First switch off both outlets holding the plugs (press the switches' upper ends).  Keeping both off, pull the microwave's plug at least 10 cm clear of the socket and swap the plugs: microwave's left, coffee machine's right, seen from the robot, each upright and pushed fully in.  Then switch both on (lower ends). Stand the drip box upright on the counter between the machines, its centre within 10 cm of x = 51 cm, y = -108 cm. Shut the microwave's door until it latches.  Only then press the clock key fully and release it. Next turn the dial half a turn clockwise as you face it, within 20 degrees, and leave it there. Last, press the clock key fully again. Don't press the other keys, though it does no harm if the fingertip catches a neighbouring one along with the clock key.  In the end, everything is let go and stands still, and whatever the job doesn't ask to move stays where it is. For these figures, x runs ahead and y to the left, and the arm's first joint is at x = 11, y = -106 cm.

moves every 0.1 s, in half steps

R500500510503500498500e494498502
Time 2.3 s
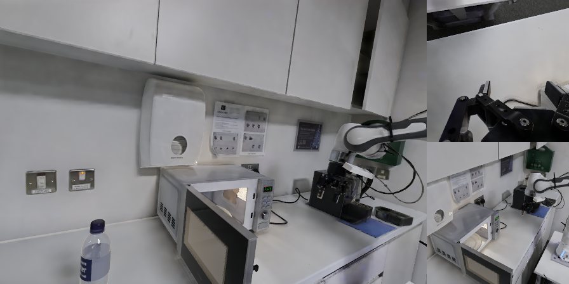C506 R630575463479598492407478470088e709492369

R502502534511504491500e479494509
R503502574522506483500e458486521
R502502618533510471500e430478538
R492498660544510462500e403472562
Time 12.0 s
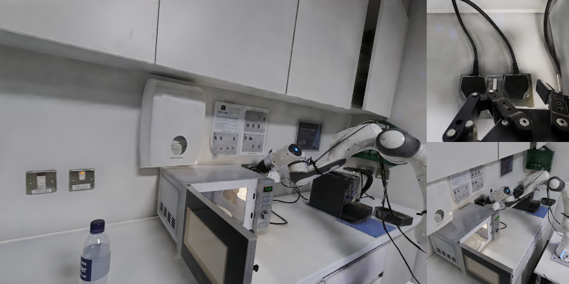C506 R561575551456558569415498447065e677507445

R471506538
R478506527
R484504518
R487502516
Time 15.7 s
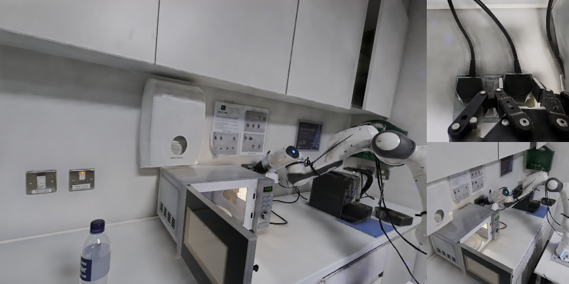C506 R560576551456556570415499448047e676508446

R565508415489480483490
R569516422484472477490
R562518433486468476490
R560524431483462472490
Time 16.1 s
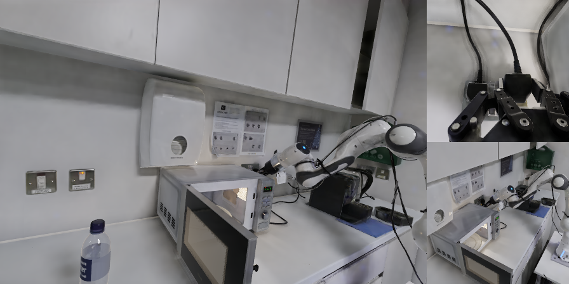C506 R569577542454565561421502439047e683501439

R553522435486462476490
R561526426483456472490
R550520437486464476490
R560520424480454472490
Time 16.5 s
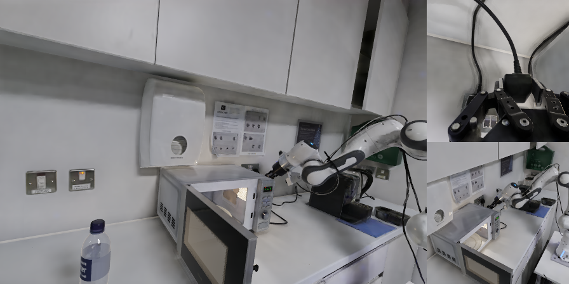C506 R579581533455575548433507426047e694499437

R567518414475444469490
R576516403471434467490
R582508401468428469490
R586504403469428471490
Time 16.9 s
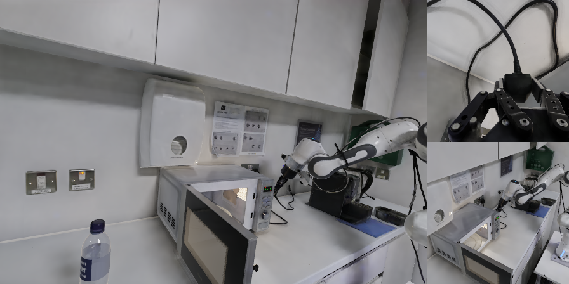C506 R593589520467591527456511411047e707500437

R590502401472428471490
R598504404476432470490
R606506405482434468490
R615510411488438466490
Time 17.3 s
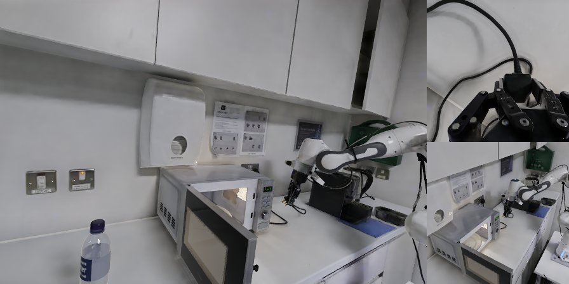C506 R609595508482598510482507402047e718503437

R622512416493438462490
R630516422499440460490
R631518427500440459490
R632520428502442460490
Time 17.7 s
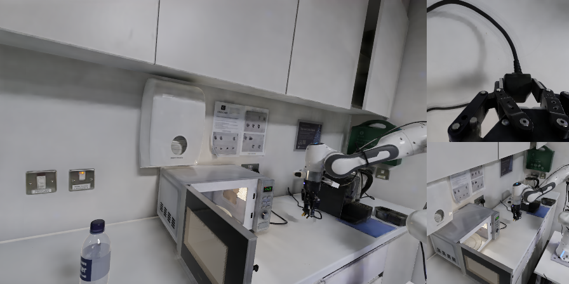C506 R633603494509599505512504401047e724502431

R630520432502442460490
R595524450502452473490
R558530467500464484490
R523530484499476496490
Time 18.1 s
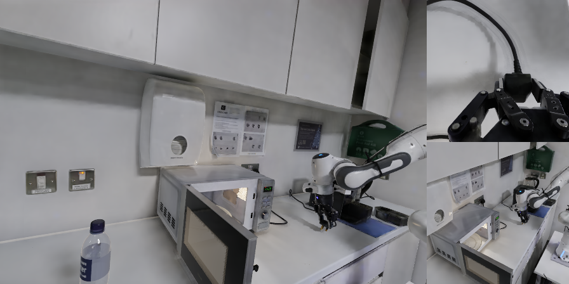C506 R650612486527596509530500405047e727501426

R500526497498484504490
R485520507499488508490
R479516512500488510490
R474502513500490510490
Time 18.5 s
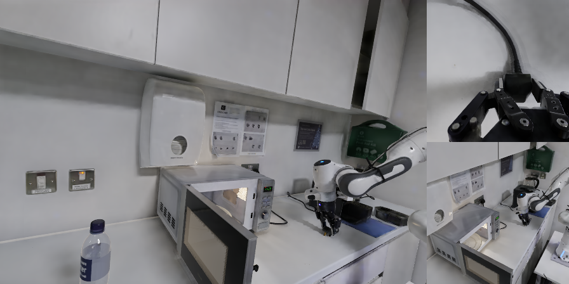C506 R652618484527596508533499406047e727501427

R473492514501490507490
R474486516501492507490
R474484516501492507490
R474482516501492507490
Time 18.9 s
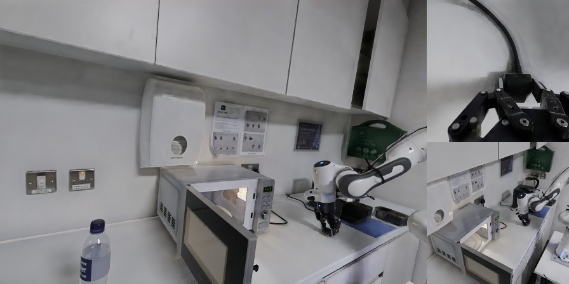C506 R652619484528596509534499406047e727501427

R476482514502492509490
R476482514501492507490
R482484512499494506490
R488486507
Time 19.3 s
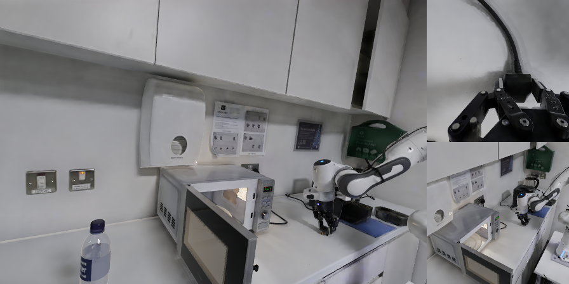C506 R649618486525596510536501407047e727501427

R494490502
R498494497
R499496493
R501498492
